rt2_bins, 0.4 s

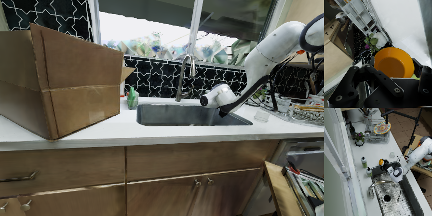R 501 398 319, 89 -45 -9, 20 56 -80, 75. Camera -515 418 510, 81 49 -33, 54 -83 10

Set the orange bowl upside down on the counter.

0 138 106 130 178 109 100 81
